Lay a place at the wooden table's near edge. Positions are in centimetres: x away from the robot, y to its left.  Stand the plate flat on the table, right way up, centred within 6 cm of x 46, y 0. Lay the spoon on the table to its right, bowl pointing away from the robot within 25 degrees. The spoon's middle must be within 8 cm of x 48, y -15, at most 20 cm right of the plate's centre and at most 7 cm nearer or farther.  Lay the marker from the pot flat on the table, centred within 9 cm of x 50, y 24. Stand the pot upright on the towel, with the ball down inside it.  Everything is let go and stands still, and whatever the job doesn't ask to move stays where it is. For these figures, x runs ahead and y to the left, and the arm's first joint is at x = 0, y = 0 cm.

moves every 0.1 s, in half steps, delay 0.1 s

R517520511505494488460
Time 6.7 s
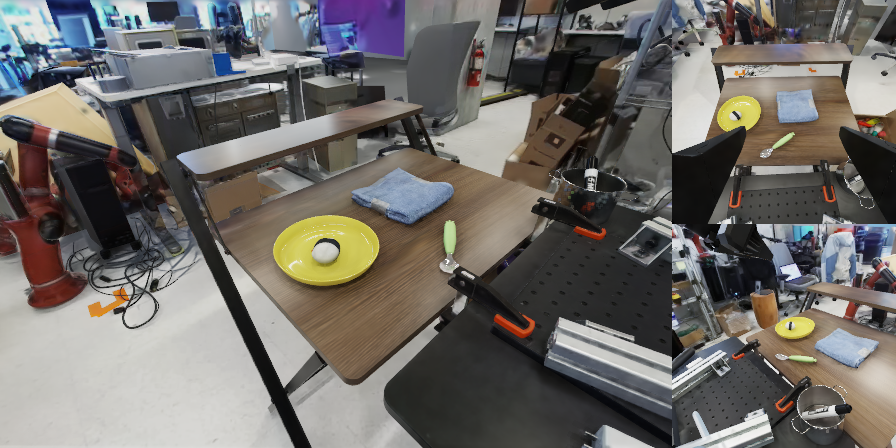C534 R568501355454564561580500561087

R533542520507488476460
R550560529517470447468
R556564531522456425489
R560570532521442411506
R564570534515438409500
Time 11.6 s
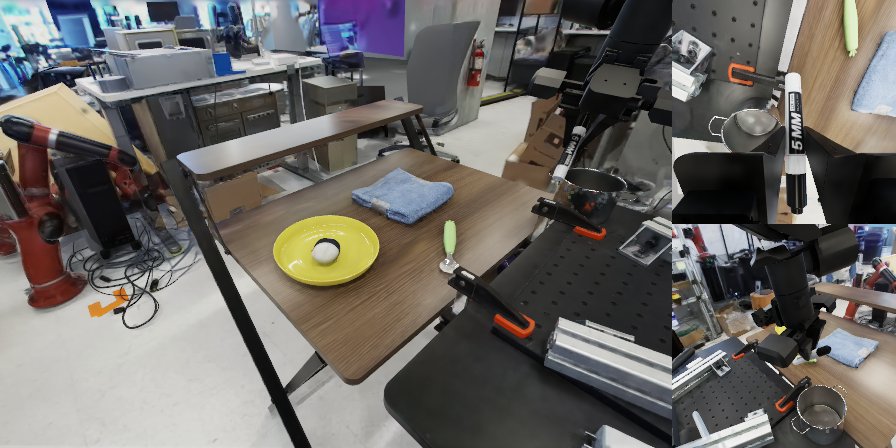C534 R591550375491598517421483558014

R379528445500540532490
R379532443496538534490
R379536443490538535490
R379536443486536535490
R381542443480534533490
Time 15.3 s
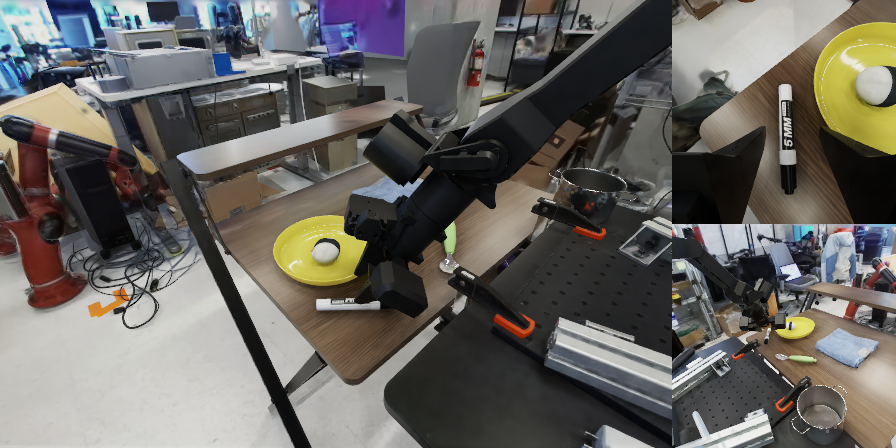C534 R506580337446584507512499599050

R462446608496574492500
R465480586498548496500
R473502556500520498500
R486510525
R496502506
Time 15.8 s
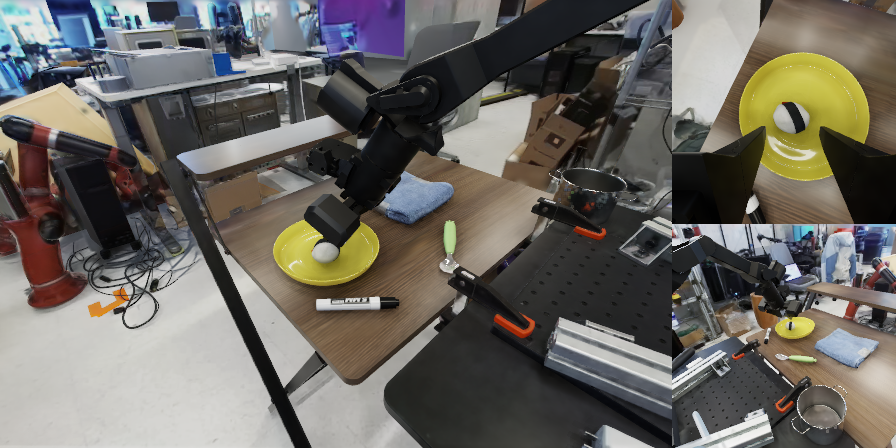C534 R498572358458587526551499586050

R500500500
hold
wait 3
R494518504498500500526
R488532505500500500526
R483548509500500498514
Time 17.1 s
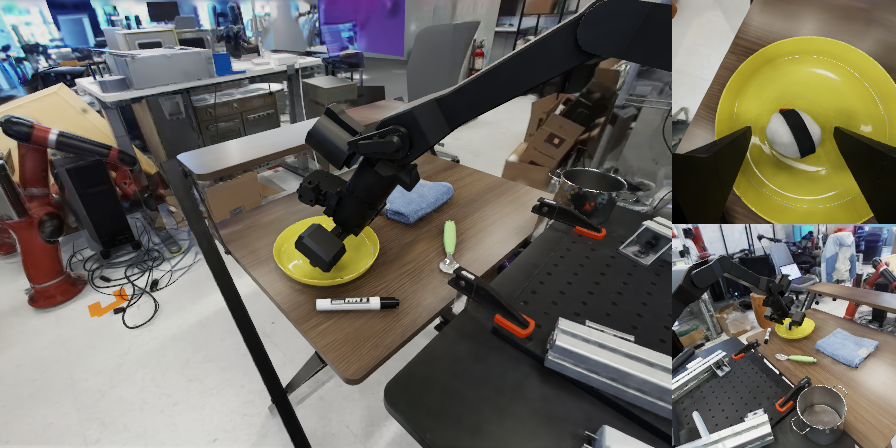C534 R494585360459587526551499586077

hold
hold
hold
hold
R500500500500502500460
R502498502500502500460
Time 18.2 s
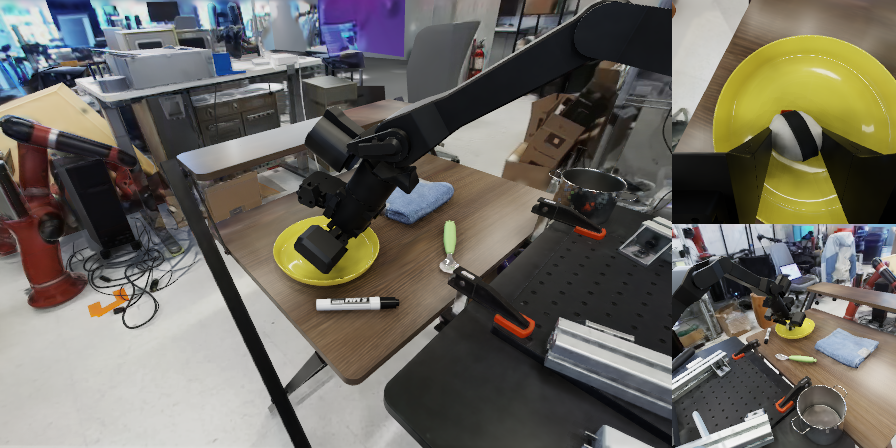C534 R494585360459587526551499586036

hold
R518484499
R536462500
R576450507498510496490
R605448514496520492490
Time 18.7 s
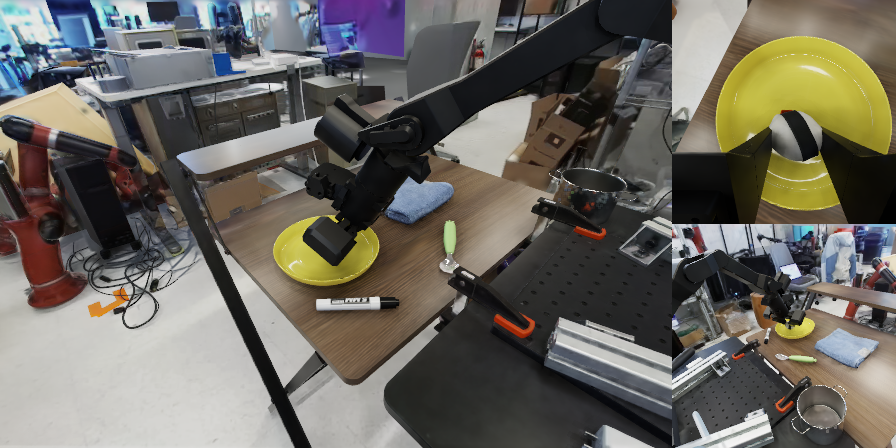C534 R499581360459587526552499585036

R627454518493528490490
R633458522491534489490
R637464522489536489490
R639468524489538489490
R639472524489536489490
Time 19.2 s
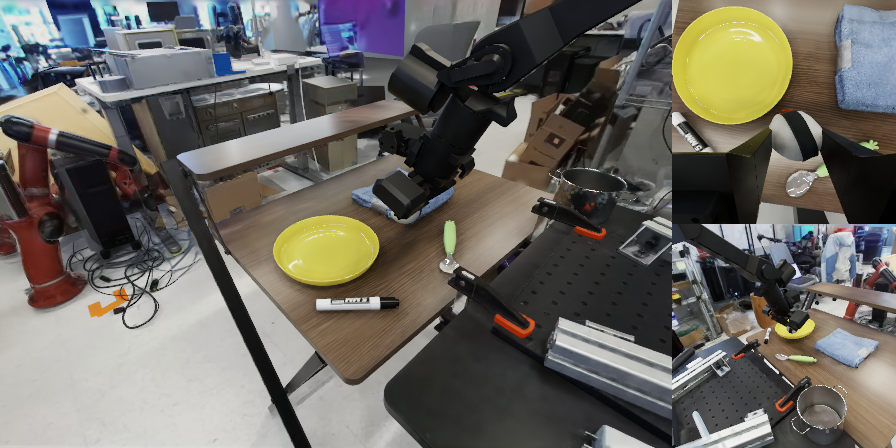C534 R530569365474592528572499569036

R639474524487536489490
R637474526487536491490
R637474526488536493490
R639480524486536493490
R639482524486536495490
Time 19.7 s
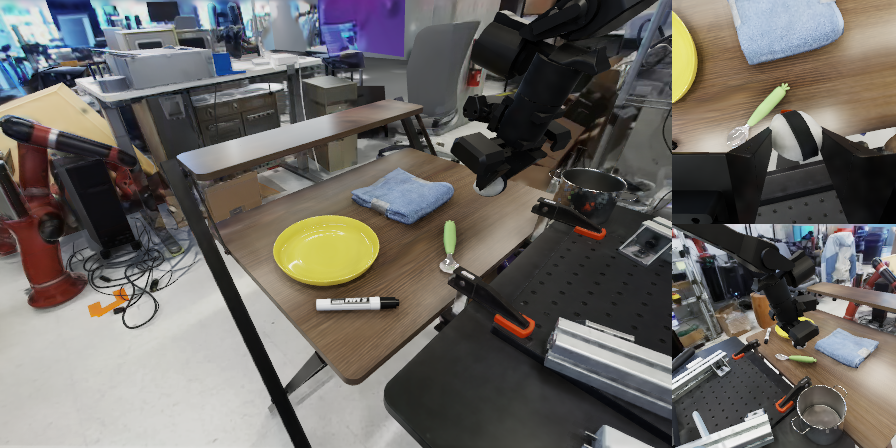C534 R565562372490597524590498543036

R639480526486536495490
R637482526486534497490
R633486526488528497490
R627490524490520497490
R595498520496510500490
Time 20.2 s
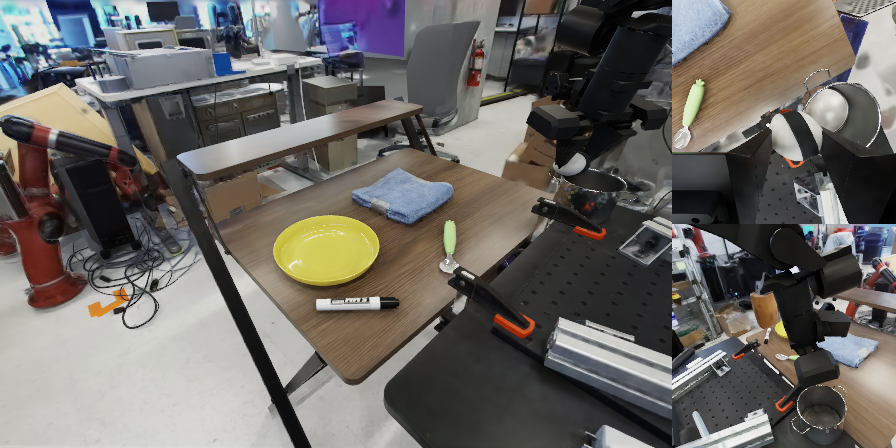C534 R602557379500599513599498514036

R565506516
R528508506
R508504500
hold
hold
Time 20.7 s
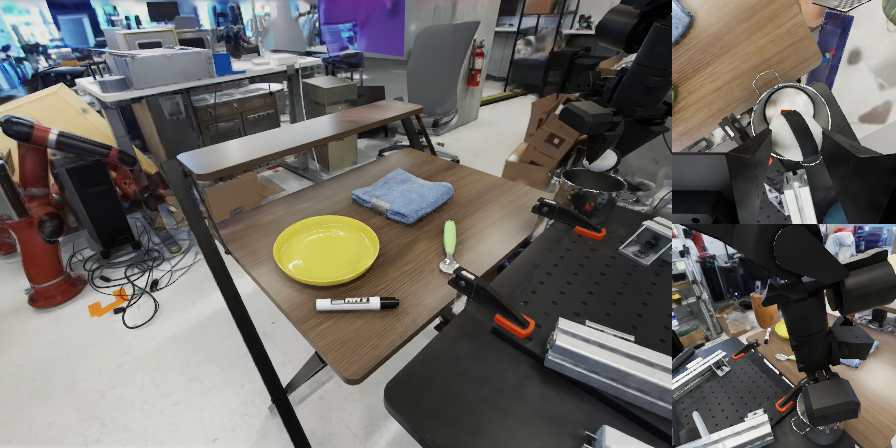C534 R610558381500599513599499514036

hold
hold
R502524502
R502550502
R500562500
R500560500
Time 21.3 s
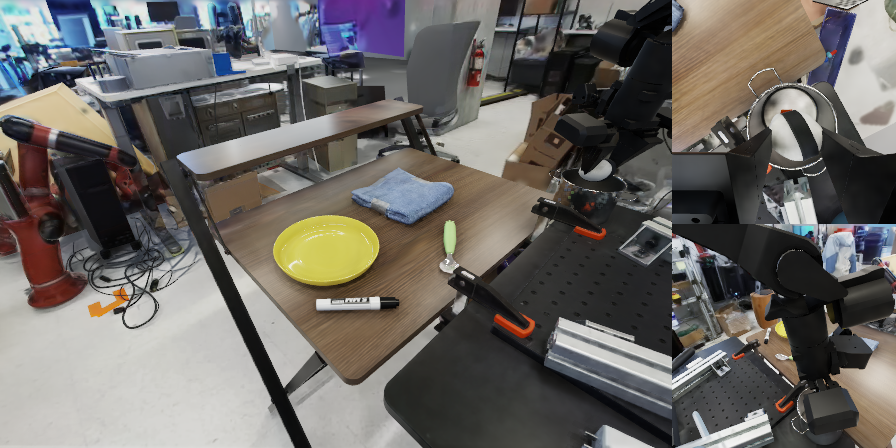C534 R611564381499599513599499513036

R500554502
R500548502
R500526500
R498510498
R500500500
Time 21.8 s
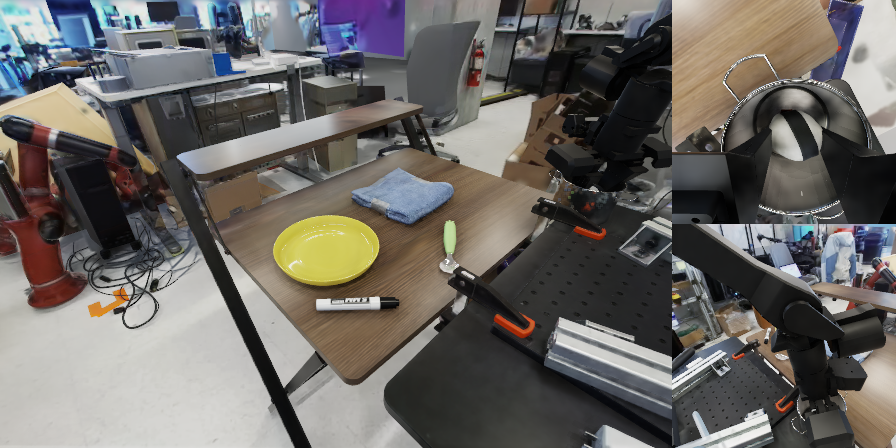C534 R611575381500599513599499513036

hold
R500498502500500500514
R498498502500500500513
R500500500500500500509
hold
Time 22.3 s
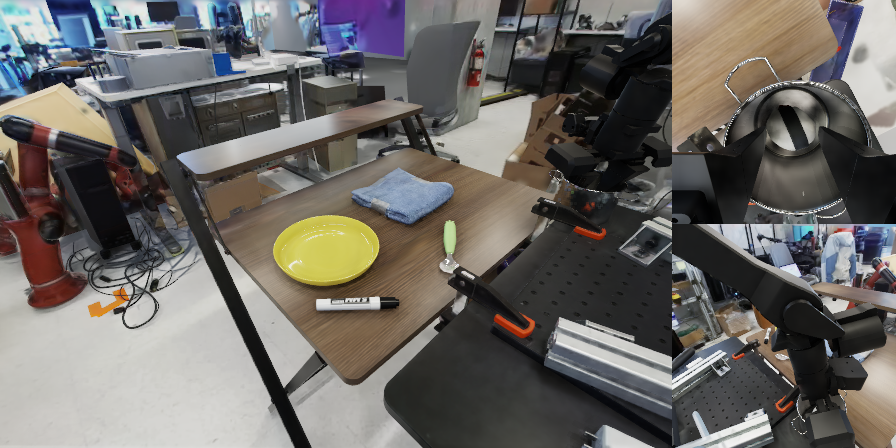C534 R611574381499599513599499513049

hold
hold
R502480500
R502458502
R511432511517484509500
R519420517535468518500
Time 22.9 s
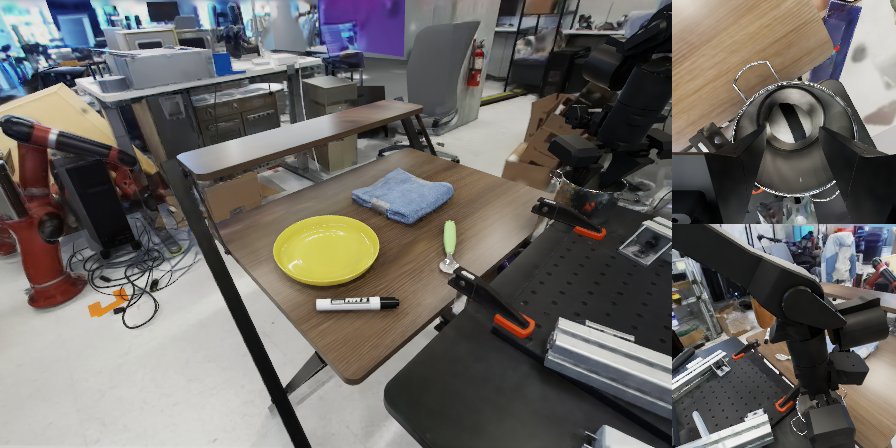C534 R611569381498599514599500514049

R529438524553454519500
R532458528563450516500
R531492524548466509500
R523512517526482504500
R510512509508496500500
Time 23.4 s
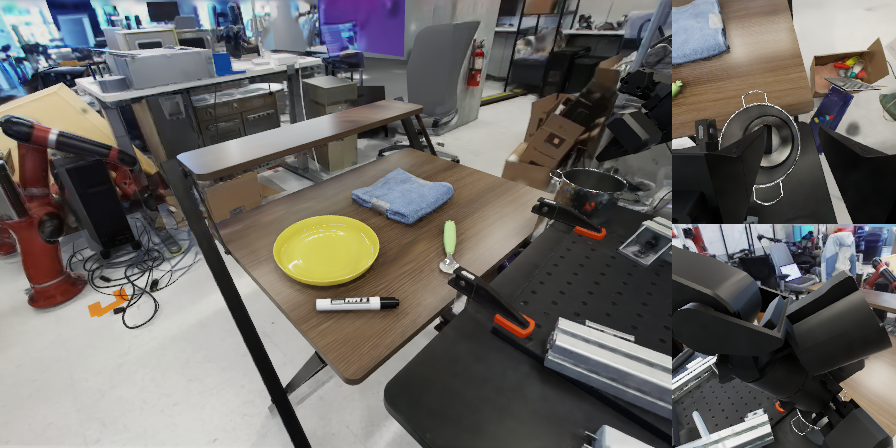C534 R618559387476584548589499546049

R504504502
hold
hold
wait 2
R498520504502488500486
R494542506500474500486
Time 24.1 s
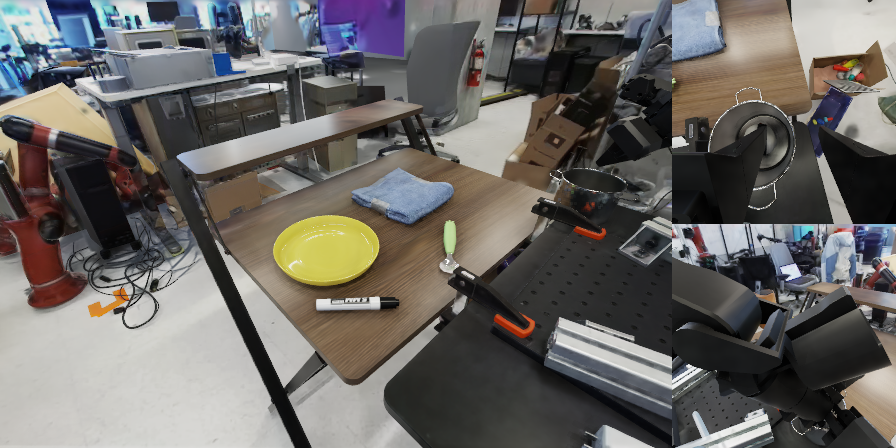C534 R619561387475584549588499547043

R496548504500480500500
R498540502500494500500
R498522500
R500508500
hold
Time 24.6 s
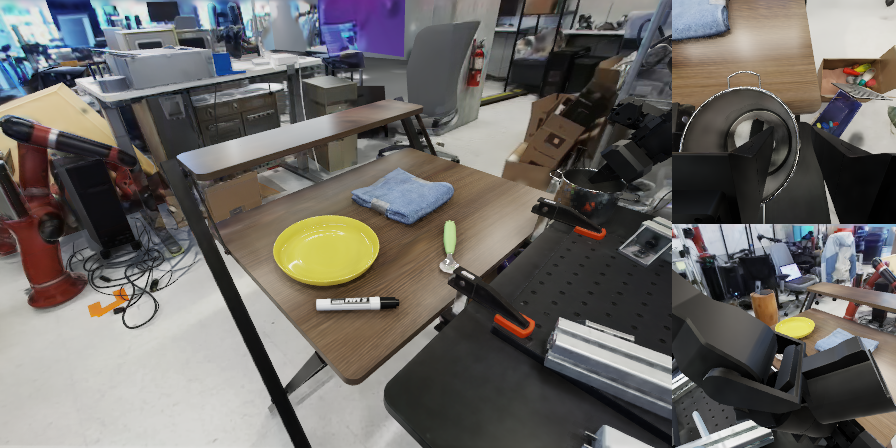C534 R618569388470583546583499556034

hold
hold
R498500500500498500466
R500500500500500500466
R500500498500500500481
hold
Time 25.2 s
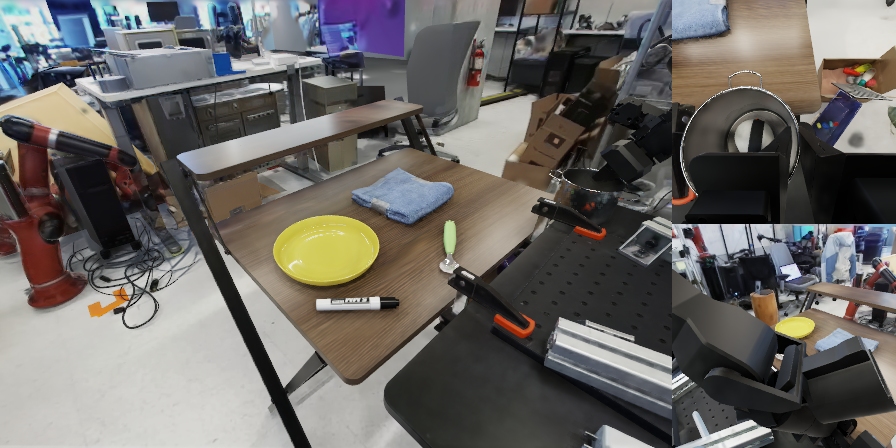C534 R618569388470583546583499556004

hold
hold
R496478502
R494456502
R471428514
R447414523502498500497
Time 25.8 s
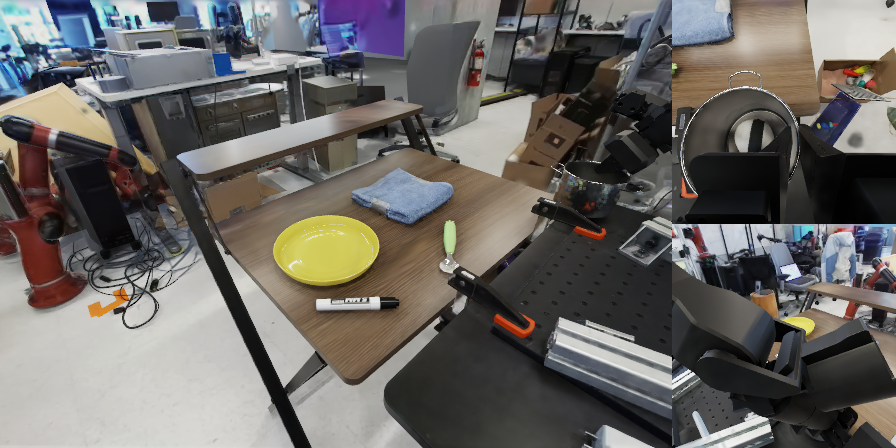C534 R617564388470584546583499556004

R416424533502496500497
R397442540
R385464545500496502497
R383478547
R381494547500496502497
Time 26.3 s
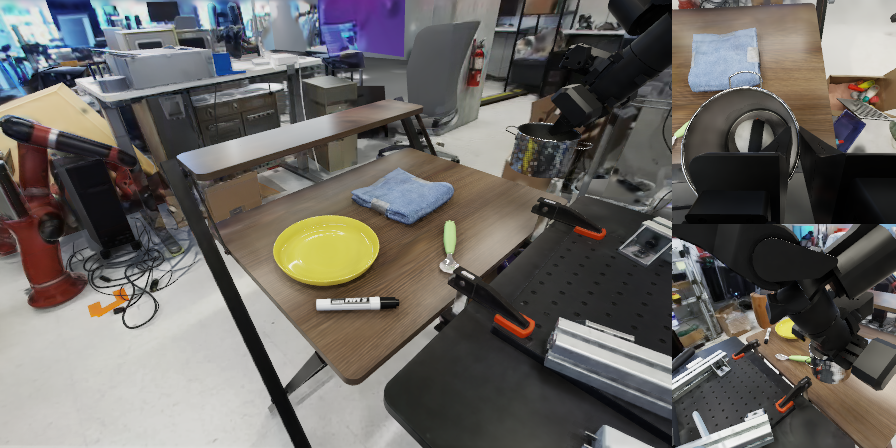C534 R594550398468583545581499559004

R381500547500496500497
R381510547500494500497
R385516547
R387528547502496502497
R387532545
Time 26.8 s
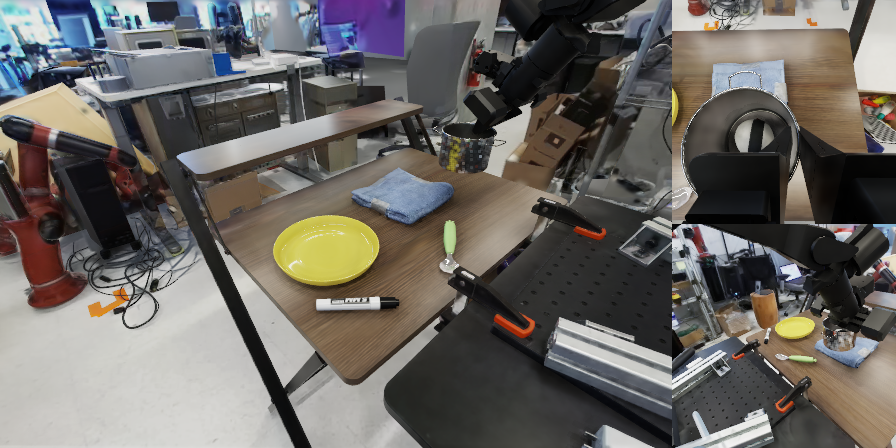C534 R565553409467584543579499562004

R401544540500496500497
R414552535
R445550523
R471544514
R492522508
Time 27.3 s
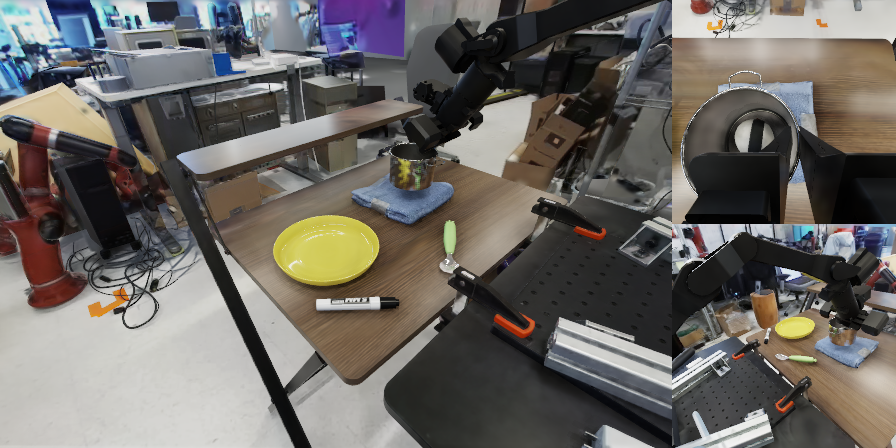C534 R544567417466584542577499564004

R498504504
hold
R500496502
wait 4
R498510500
R500522502
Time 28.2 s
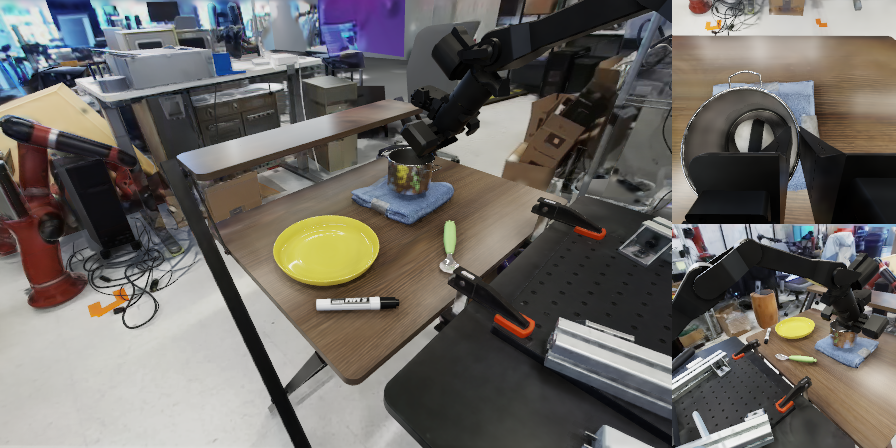C534 R544568418466584542577499563004

R500526500
R502526500
R500514500
R500504500
hold
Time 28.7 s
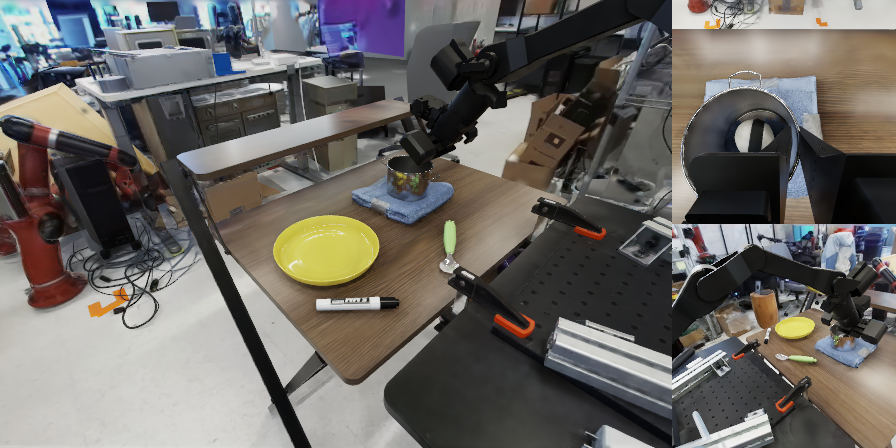C534 R544572418466584543577499563004

hold
hold
R502504498
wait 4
R500500500500500500539
R498500498500500500539
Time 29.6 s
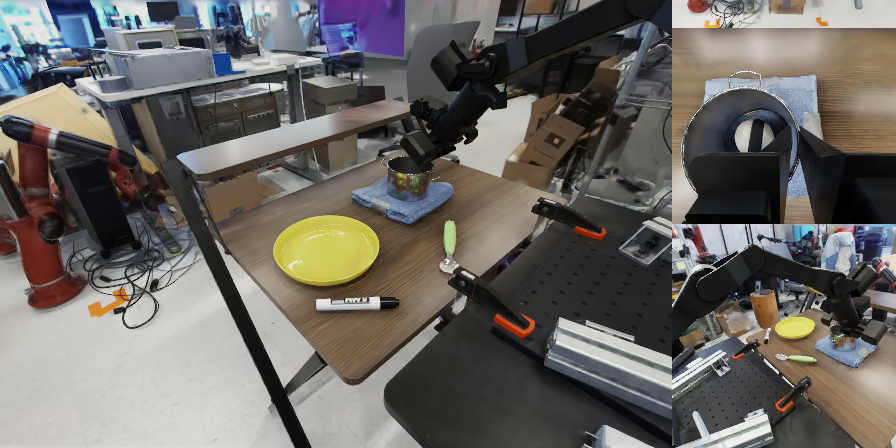C534 R544573418466584543577499563011

R501482488500500500531
R505468480500500500510
R505458450503472484500
R509462424506444466500
R509474416507416454500
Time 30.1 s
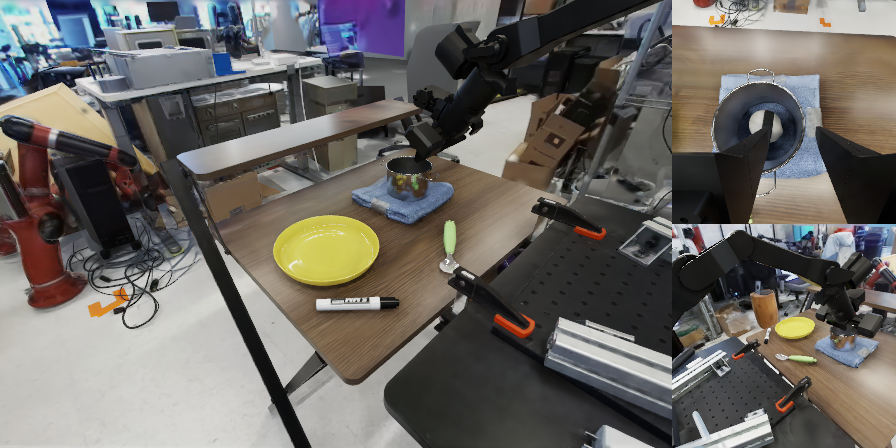C534 R545566411467586540570494571043

R511486422507406452500
R509494422505400456500
R509498422502398458500
R507502422500396464500
R509512422496394468500
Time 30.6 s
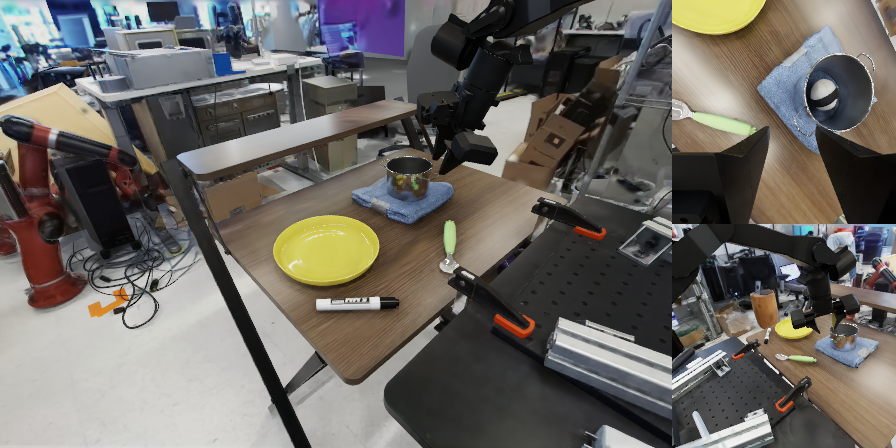C534 R547563391476595517488479597043

R508522426494392474500
R506528428491392477500
R506544434489396481500
R505556442487400485500
R502560462490436493500
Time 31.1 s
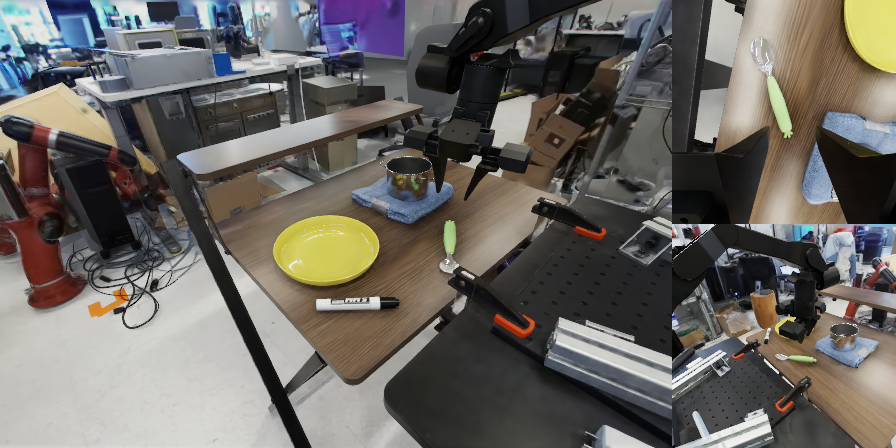C534 R549570373489599493412494548043

R501558478496470498500
R500534492500492500500
R500514496
hold
hold
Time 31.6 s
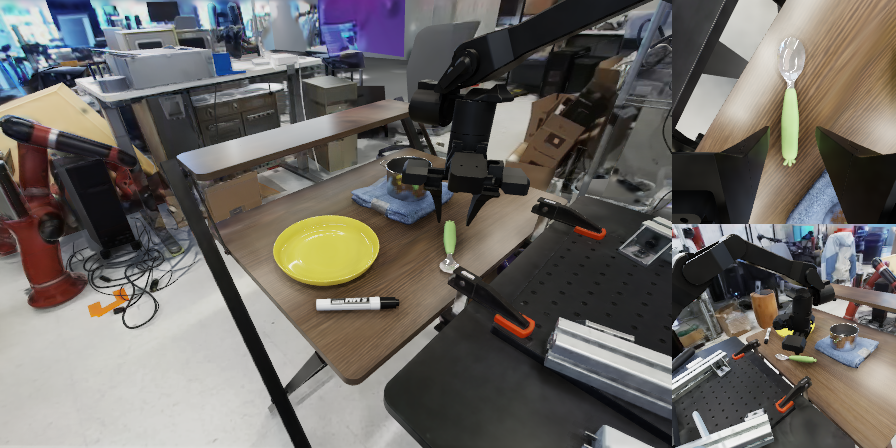C534 R550579369493599488404497528043

hold
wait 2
R498522502
R500548502
R502558500
R502552498
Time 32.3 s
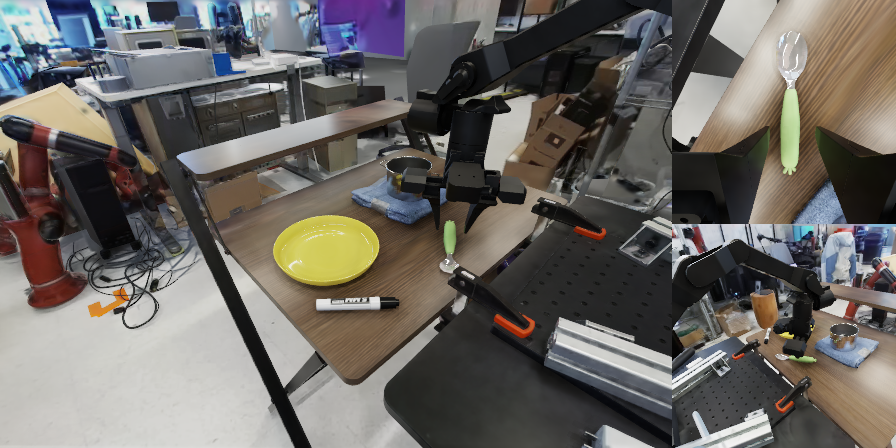C534 R550584369493599488404497527043

R500526498
R500510498
hold
hold
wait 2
R500500500500502500467
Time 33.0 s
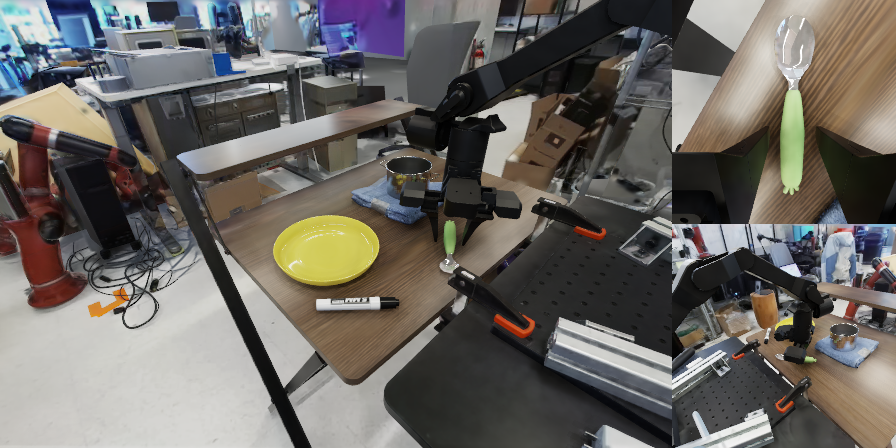C534 R550589369493599488404497527043

R500500500500502500467
R500498502500500500481
R500500500500500500494
R500500500500500500494
R500502500500500500494
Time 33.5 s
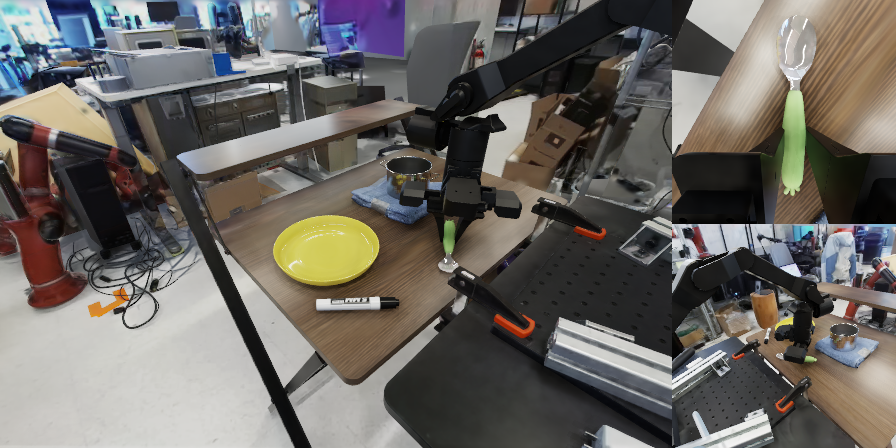C534 R550589369493599488404497528015

R506478504500504500504
R509456511500508500500
R523448523500544500490
R536452532498578502490
R546466539498598502504
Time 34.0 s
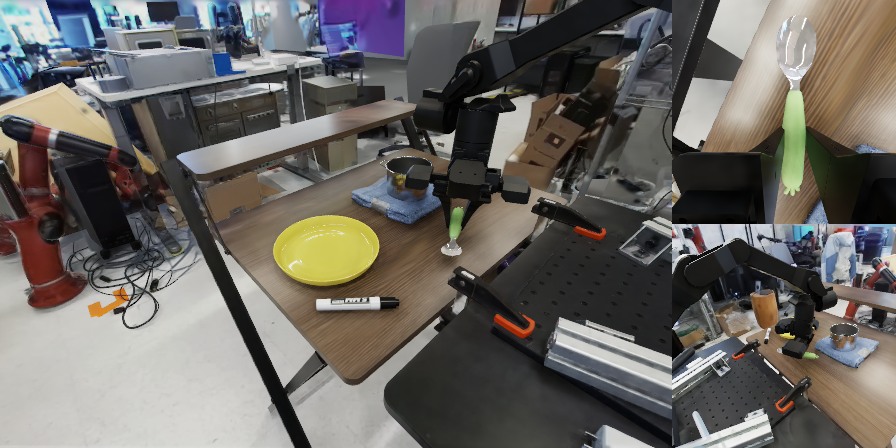C534 R553582372492599489411498545015

R548474543498602502500
R549486545498604502500
R549490547500604502490
R549494547500602502490
R551498545498602502504
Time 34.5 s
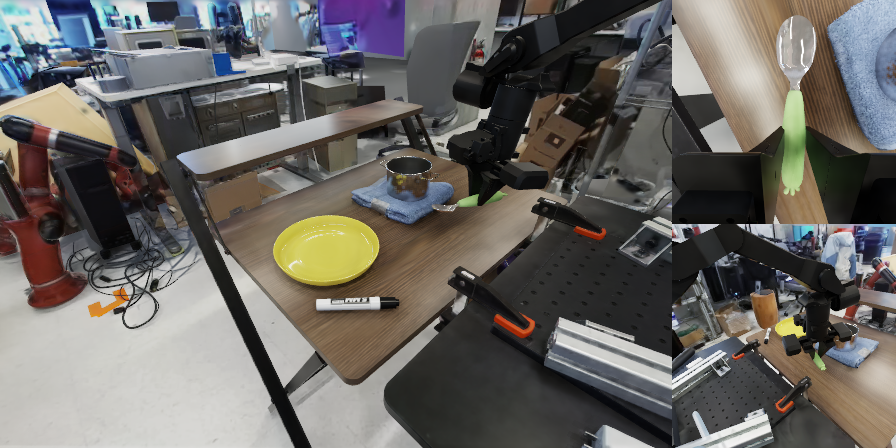C534 R565577383486599499480498598015

R551504545498604504500
R549508547500604502500
R551516545500598502500
R551522547500594502490
R538532536498560502490
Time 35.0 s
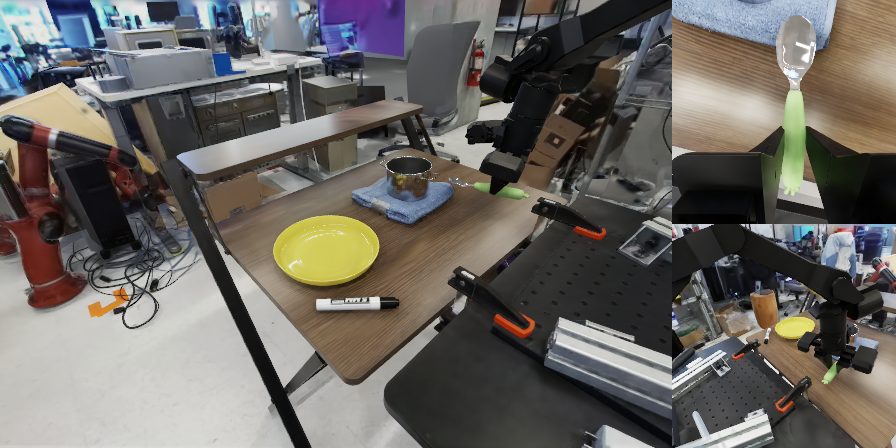C534 R577578395490599510563498578015

R528538528500530500504
R511526511500506500500
R504510502
hold
R500500500500500500490
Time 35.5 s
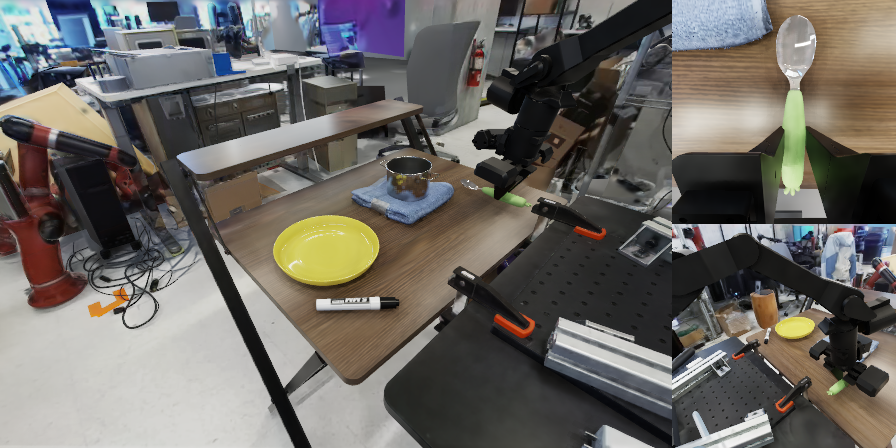C534 R583584399493599511578499563015

hold
R500500500500500500504
R498512500
R500526500
R500528498
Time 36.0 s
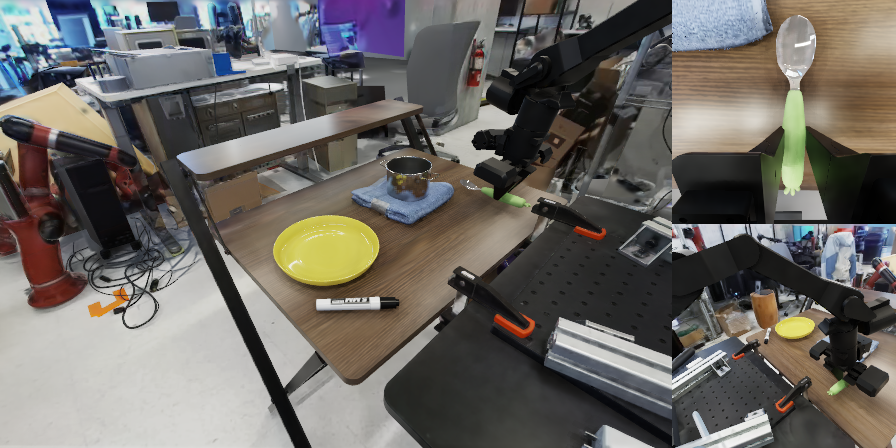C534 R582585399493599511578499563015

R500524500500500500490
R500512500
R500506500500500500504
hold
hold
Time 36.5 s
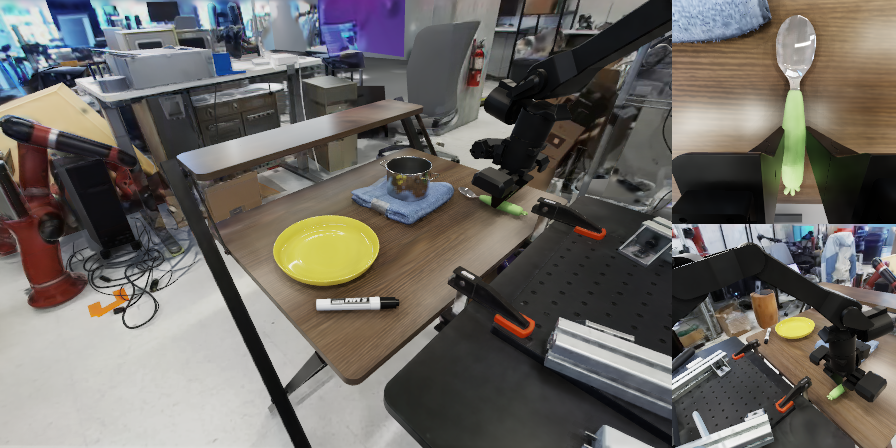C534 R582589399492599512578499563015

hold
R500502500500500500490
R500500498500500500522
R500500498500500500522
R500500500500500500517
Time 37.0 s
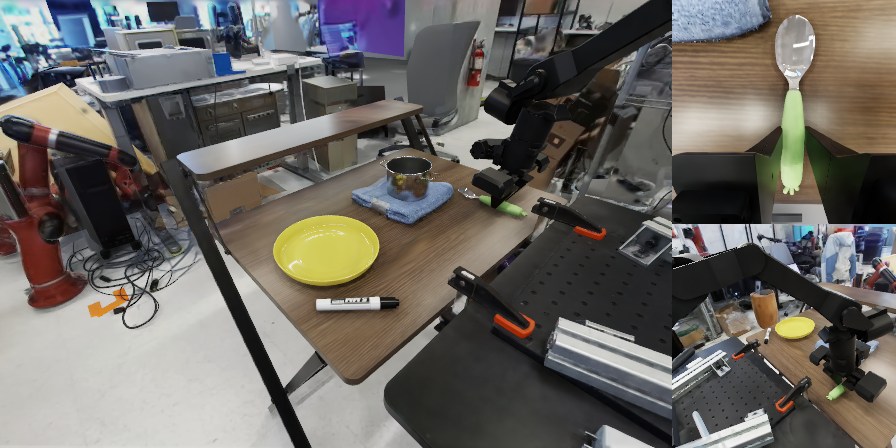C534 R582589399492599511578499563029

R500498500
R500482500
R498466498
R469454486500506504500
R444450473498510508500
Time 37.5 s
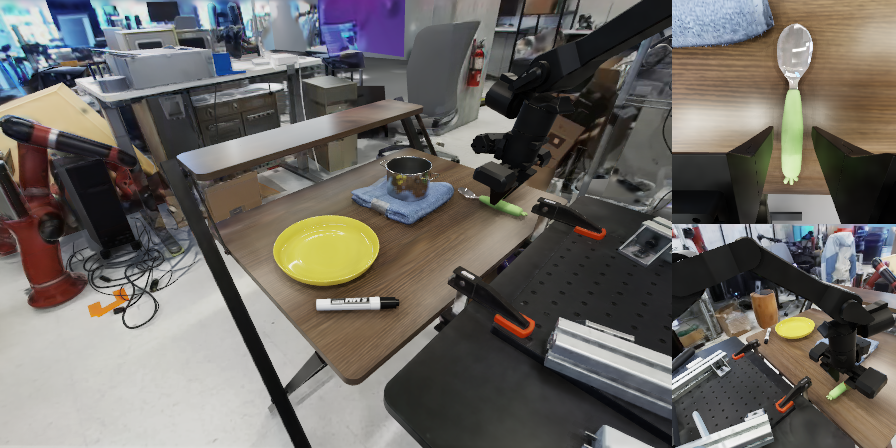C534 R582585399492599511578499563036

R405458454493520516500
R381466445491530523500
R370480436484534527500
R368486436480534527500
R369490438478532525500
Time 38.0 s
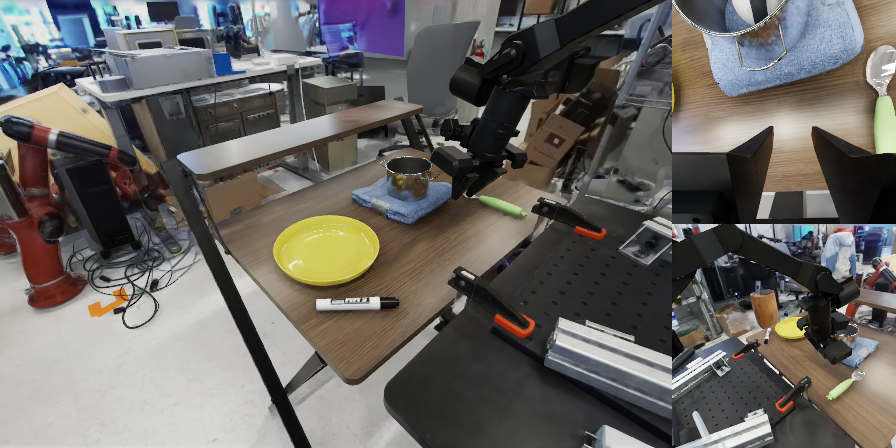C534 R555577386479598506588516544036

R369494438475532521500
R373500438473528516500
R377504443475524515500
R410512459485514509500
R438514472494506504500
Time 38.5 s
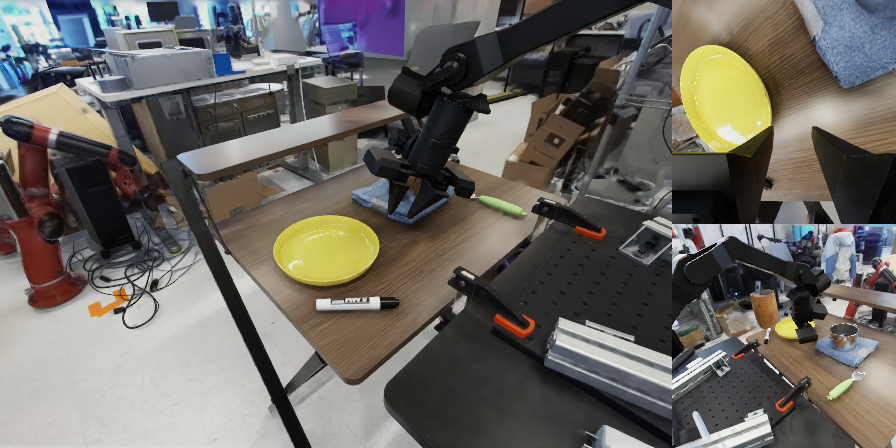C534 R522577371465593494592536515036

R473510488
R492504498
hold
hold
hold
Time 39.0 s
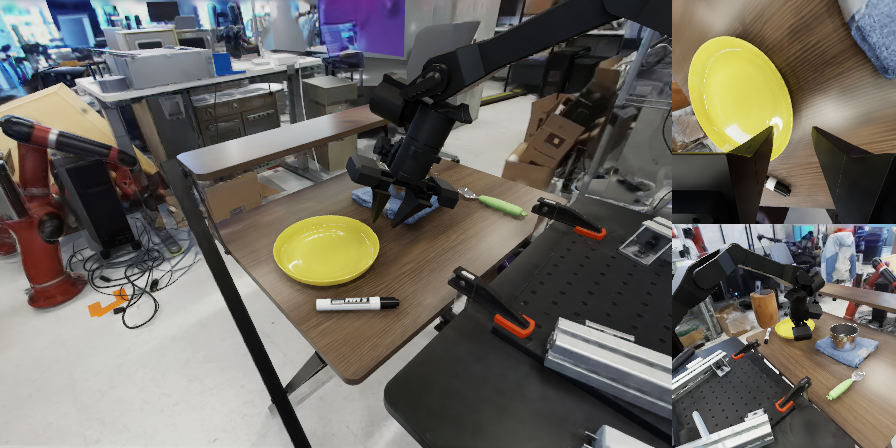C534 R519578370465593493592536514036

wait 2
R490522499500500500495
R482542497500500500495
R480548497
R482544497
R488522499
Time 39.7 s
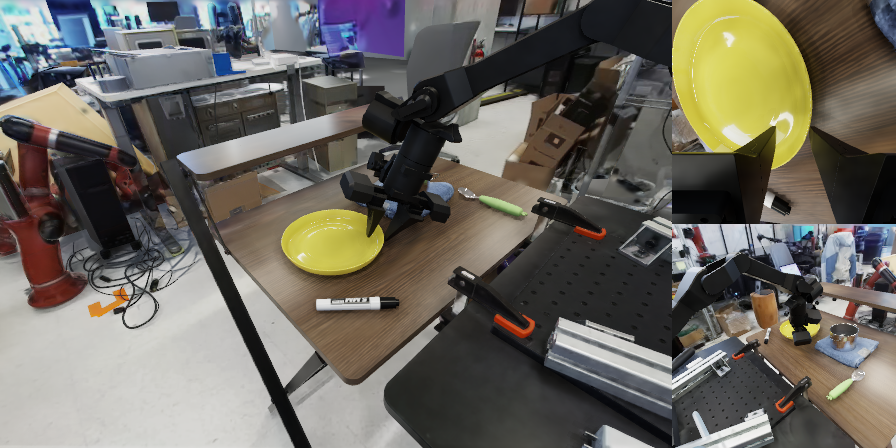C534 R516586369465593493592536515031

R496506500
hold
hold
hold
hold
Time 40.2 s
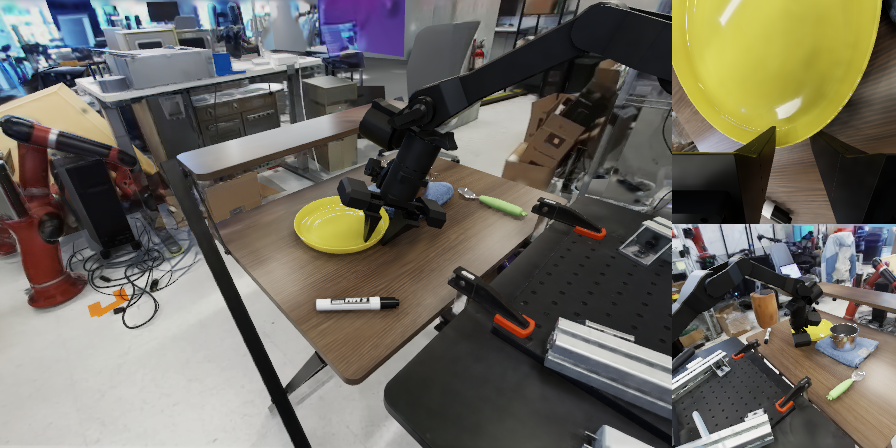C534 R515588369465593493592536515031

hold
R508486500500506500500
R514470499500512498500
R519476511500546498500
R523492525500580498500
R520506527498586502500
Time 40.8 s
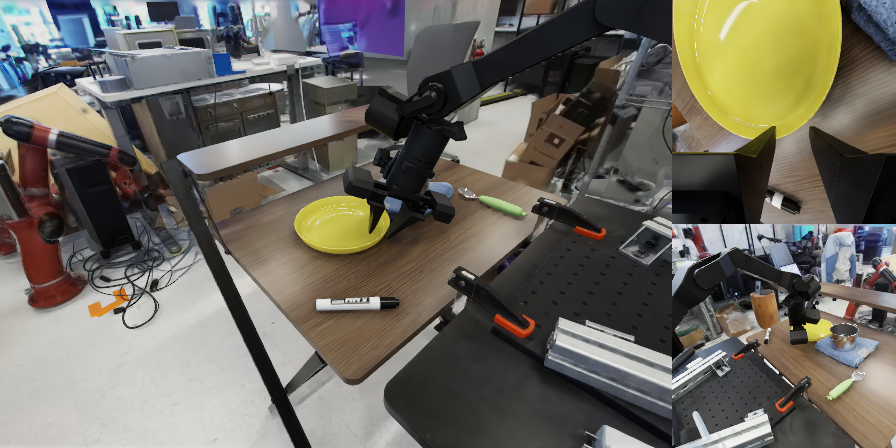C534 R519584371466594504593534487031

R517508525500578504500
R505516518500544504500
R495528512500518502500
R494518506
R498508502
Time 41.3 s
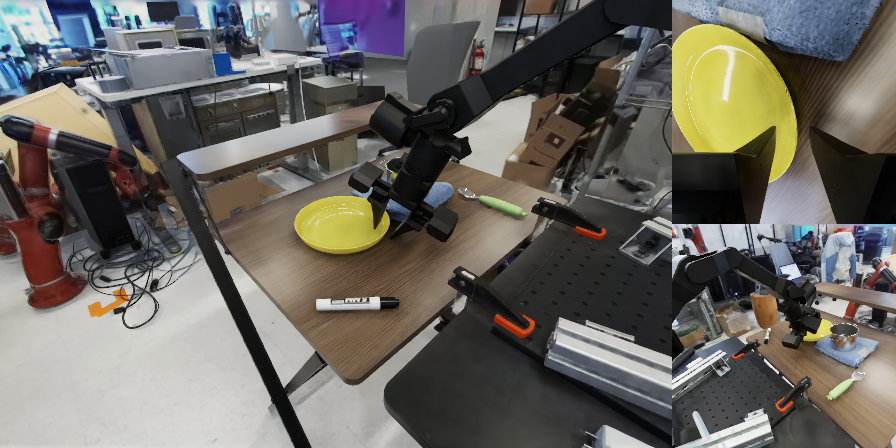C534 R520587375468594516582535456031

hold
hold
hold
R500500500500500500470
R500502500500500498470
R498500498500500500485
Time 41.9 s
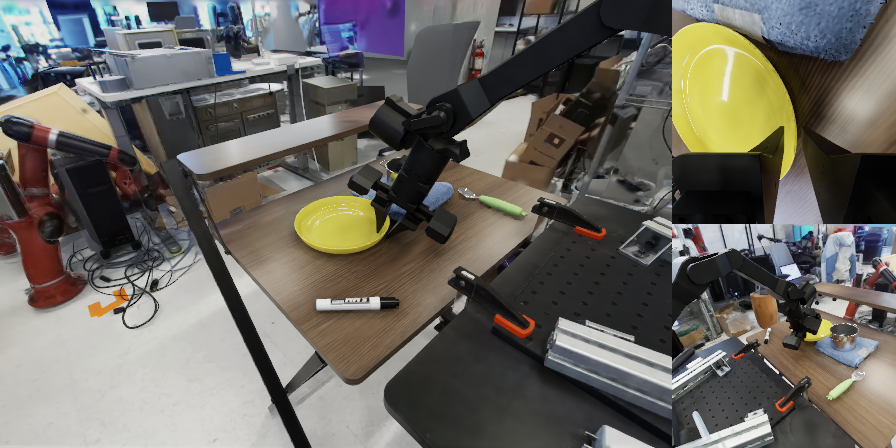C534 R520587375468593516582536456002

hold
hold
hold
R502480500
R500460500500498500499
